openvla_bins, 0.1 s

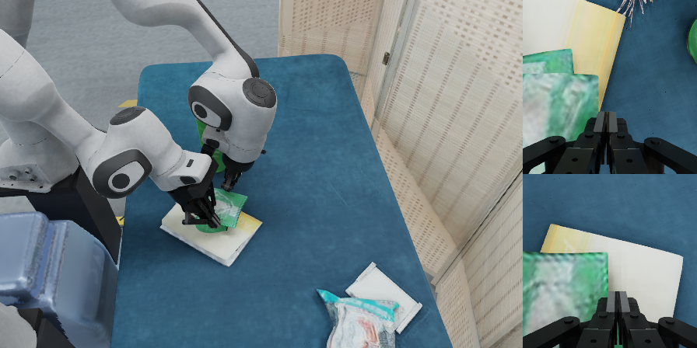R -113 110 1025, 43 68 59, -29 73 -62, 1. L -79 28 1090, -23 56 80, 29 -74 61, 2. Camera 932, 0 -64 -77

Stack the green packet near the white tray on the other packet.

119 131 128 128 134 134 1 122 132 127 128 134 135 0
